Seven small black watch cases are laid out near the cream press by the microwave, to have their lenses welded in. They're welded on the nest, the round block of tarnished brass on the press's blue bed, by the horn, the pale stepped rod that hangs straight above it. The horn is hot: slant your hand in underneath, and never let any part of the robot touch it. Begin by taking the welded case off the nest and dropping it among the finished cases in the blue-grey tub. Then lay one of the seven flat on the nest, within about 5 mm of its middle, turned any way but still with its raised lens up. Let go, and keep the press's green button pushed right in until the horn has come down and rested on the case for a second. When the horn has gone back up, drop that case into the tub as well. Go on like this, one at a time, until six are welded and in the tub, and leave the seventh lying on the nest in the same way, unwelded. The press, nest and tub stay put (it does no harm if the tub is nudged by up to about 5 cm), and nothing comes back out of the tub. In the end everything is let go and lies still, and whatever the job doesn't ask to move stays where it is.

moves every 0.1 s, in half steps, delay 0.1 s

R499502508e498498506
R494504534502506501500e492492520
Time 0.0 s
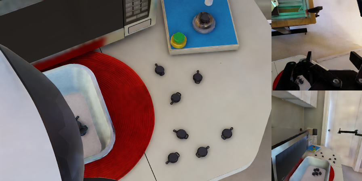C562 R457620263483594471404477483088e547541193

R488512575505512504500e481484542
R482520627508520506500e468476571
R483534677511528505500e453470604
R489552720514534504500e438470634
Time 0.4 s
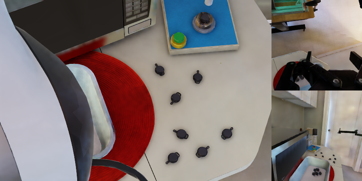C562 R456621273479595476404475488088e545539198

R501574758515540500500e425476660
R501562695510532498500e438484628
R517580715513534495500e431494640
R540598744519538491500e428508652
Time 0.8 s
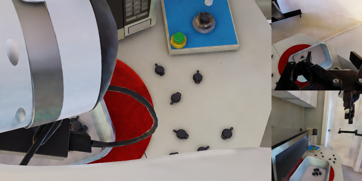C562 R457631304473595487404473502088e538536215

R537574693518532492500e445510618
R563598719521534487500e437524636
R591620739527538483500e433540652
R575594689523530486500e447536619
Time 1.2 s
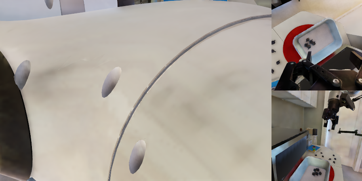C562 R465644334476597501404476516088e530538233

R603616705525530482500e442552634
R628628713530528475500e439570642
R602596668525522480500e455558609
R624610671528520475500e451574618
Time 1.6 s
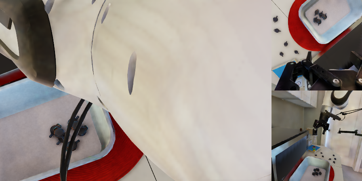C562 R482661363486598517405482527088e522544251

R636612669531518472500e453586619
R658614674537516468500e454600622
R662614662535512467500e458610617
R646602638533506468500e463610606
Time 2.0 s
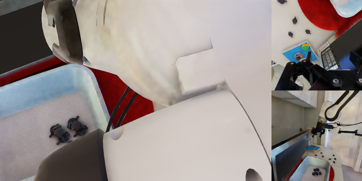C562 R504677385502595532406490533088e516555267

R619582614529502473500e470600587
R586558590524500478500e478582564
R553534565517498485500e486558544
R525514543510498491500e494534526
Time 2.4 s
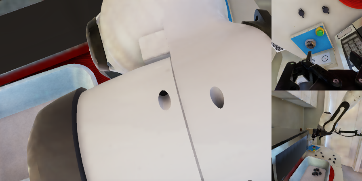C562 R522691399515589544406499534088e512568279

R510498528508500497500
R503490519
R503488514
R502492510
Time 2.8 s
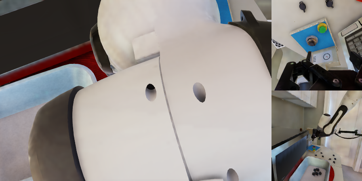C562 R524693402517587546406501533088e511571281

R502492510
R503494508
R502498505
hold
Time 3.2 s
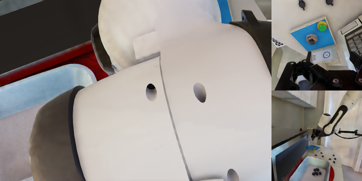C562 R524691403517586547406500534088e511571281

hold
hold
R509510504500494500460
R518520508503490499460
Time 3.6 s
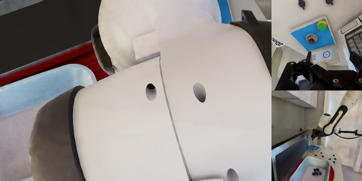C562 R525691404517586548406500534087e511572282

R531536513505484498460
R542548518508478497462
R553560520510472496472
R559568524512468496481
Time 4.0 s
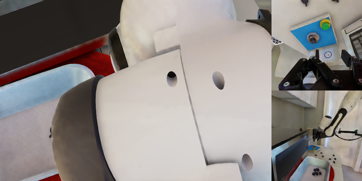C562 R529696405515584552404500529051e515574285

R547554522510472496491
R542550524510474498500
R533542525510474498500
R527536524510476498500
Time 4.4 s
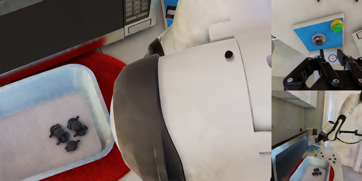C562 R538705407510581558401499517037e526581291

R520526519508480497500
R519522517506484496500
R513520516506484496500
R509516515505484498500
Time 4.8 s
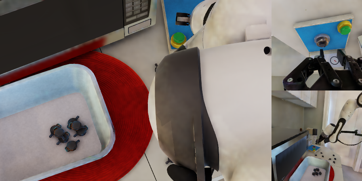C562 R542710409505579561400499510037e533586294

R510516513505486498500
R512514512503488497500
R512512512503488497500
R509512510503488497500
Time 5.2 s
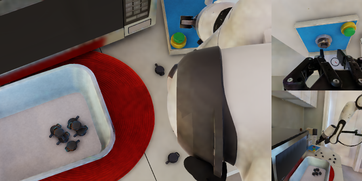C562 R544712411502578563400499505037e538590296

R509512510503488497500
R505508509503490497500
R501504507502492496500
R498500506502494496500
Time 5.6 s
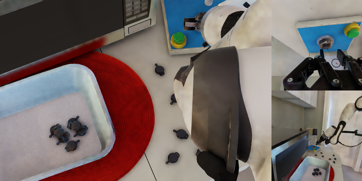C562 R546714411501577564400499503037e541592296

R496498505502494496500
R497498503502494496500
R497498501502494496500
hold
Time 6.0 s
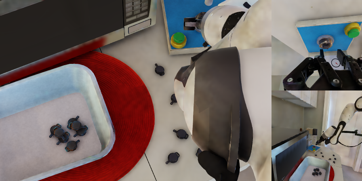C562 R546714412500577564400499501037e541592296

hold
hold
hold
hold
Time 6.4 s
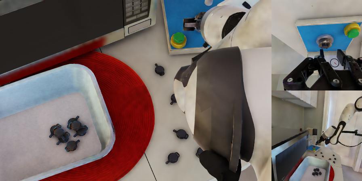C562 R545714412500576565400500499037e542592296

hold
hold
hold
R500510511
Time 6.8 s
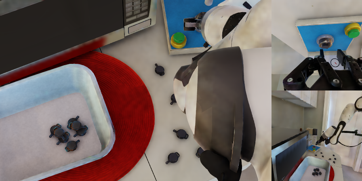C562 R546714412500576565400500500037e542593297

R501518524
R501528539
R503536549
R505532541
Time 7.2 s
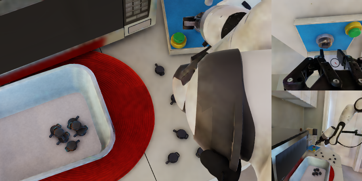C562 R545716414499576565400500500037e542595297

R507532542
R505530539
R504528536
R503522529
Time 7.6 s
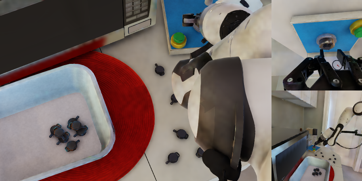C562 R546719419499575566400499500037e544602299

R503520525
R504520521
R503518519494500498500
R502518516494500498500
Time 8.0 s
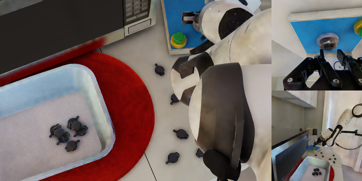C562 R546721423499575566400499500037e544606299

R501518513494500498500
R501520513
R500520511
R501518509
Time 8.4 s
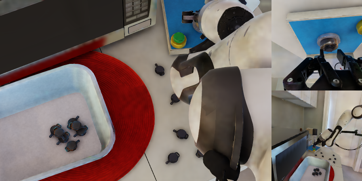C562 R546723424500575566400499500037e544608300

R502514505
R501510503
R501506503494500498500
R501506503494500498500
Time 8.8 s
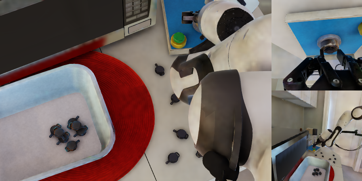C562 R546724425500575566400499500037e545610300

R501506503494500498500
R499504502
hold
hold
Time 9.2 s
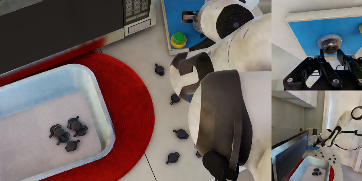C562 R546725425500576565400500501037e545610300

hold
hold
hold
R501500498500500500477
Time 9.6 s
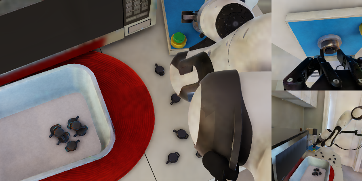C562 R546725425500577564400500500037e545610300

R501500498500500500477
R501500498500500500479
R502502496500500500489
R502502496500500500492
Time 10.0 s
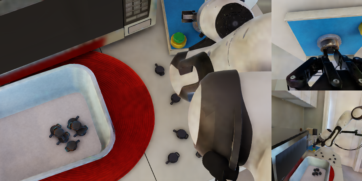C562 R546725425500576565400500500022e545610300

R502502496500500500492
R502502496500500500492
R502502496
R503502497
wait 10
R501488487
R501476477
R501456455
R499436435
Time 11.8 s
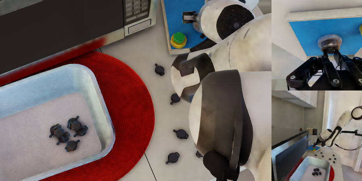C562 R546725425500576565400500500022e545609300

R485414405
R471392388496498500490
R443400388494494500490
R425414393491492501490
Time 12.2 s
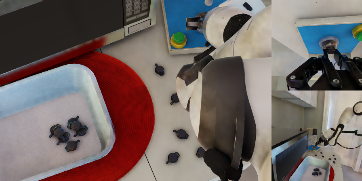C562 R547718415500576565400501499022e543599298

R413432401491490501490
R430448423494492500490
R428458433496490500490
R427464442496490500490
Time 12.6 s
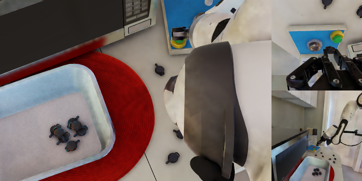C562 R536712403496579562400500494022e538586294

R416466441496488500490
R430466456498490499490
R425464456498488499490
R423464455498488499490
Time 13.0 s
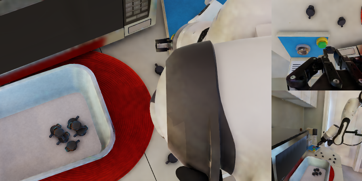C562 R526712396493581559401500488022e534581292

R415464450496486498490
R428464459499488497490
R426464459499488497490
R425464456497488497490
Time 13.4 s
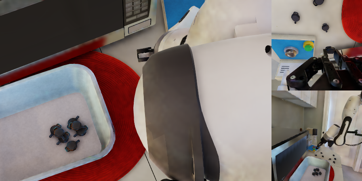C562 R516712389489582556402499483022e529578290

R419466451497486497490
R432466461499488497490
R431466458497488497490
R429466458497488497490
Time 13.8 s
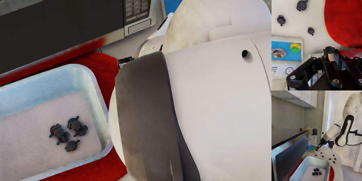C562 R505711383486583553403499476022e524575288

R420468452497488497490
R434470460497490497490
R431470458496490494490
R429470458496490494490
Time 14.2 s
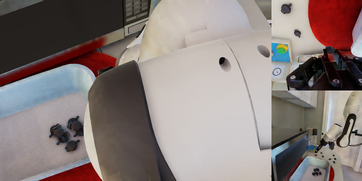C562 R495711377483584551405499470022e520573285

R422470453496488494490
R436472461495490496490
R434474460496490494490
R433474457494490493490
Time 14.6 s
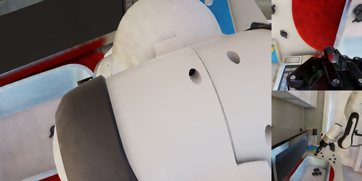C562 R484710371480585548407499464022e515571283

R420476452494488493490
R434474460496490494490
R433484459495490496490
R433496459497490497490
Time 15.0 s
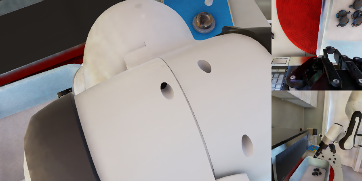C562 R474711364479587545409499458022e510570280

R427506457497488497490
R437504465497490497490
R438520468500490496490
R440534473500488496490
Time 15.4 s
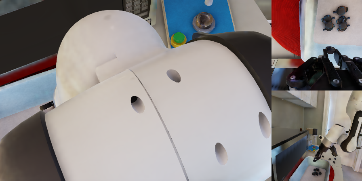C562 R465713358477588542412499453022e506571278

R441542476502488496490
R449534487503490497490
R452528500504490500490
R456522508506492500490
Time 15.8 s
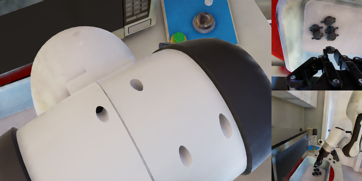C562 R459719351477590538414499449022e501574278

R458518513508492501490
R460514514508492501490
R460512512508492501490
R466506514508494501490
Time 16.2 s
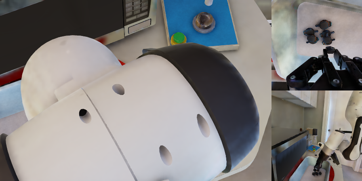C562 R456724349476590537415499447022e498577279

R468502515508494501490
R468500515508494501490
R468502515508494501490
R468502515508494501490
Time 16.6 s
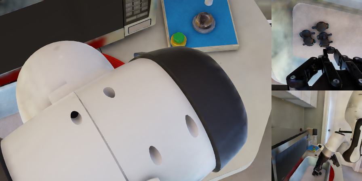C562 R455726348475590536416499446022e497579280

R470500516508494501516
R473496517508494501516
R475492520508496501516
R476488521508496501507
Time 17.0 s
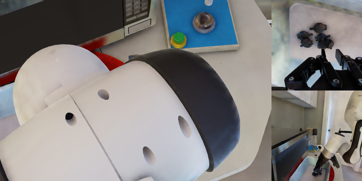C562 R454728348475590536417499445034e496581280

R477488519508496501500
R477488519508496501500
R481490514506498500500
R487494510
